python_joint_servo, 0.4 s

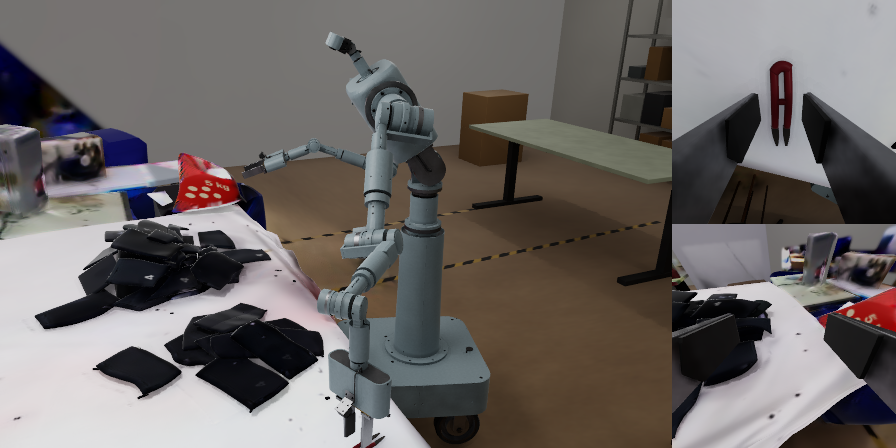R joints 117 -72 -78 -115 25 39 -4, 641 -425 259, 94 1 -34, 0 -100 -1, 88. L joints -134 -48 36 -48 -15 88 24, 301 992 46, 0 1 -100, 64 -77 -1, 42. Base. Head 0 66. Camera 411 2030 912, -6 -94 -34, -100 6 0
right.servo_j([2.037, -1.252, -1.370, -2.002, 0.433, 0.687, -0.068])
right.gripper.move(0.088)
left.servo_j([-2.339, -0.836, 0.629, -0.830, -0.254, 1.536, 0.412])
left.gripper.move(0.042)
base.move(0.000, 0.000, 0.000)
head.move(-0.001, 1.151)

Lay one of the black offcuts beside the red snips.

right.gripper.move(0.087)
left.servo_j([-2.348, -0.906, 0.818, -0.997, -0.263, 1.650, 0.425])
left.gripper.move(0.043)
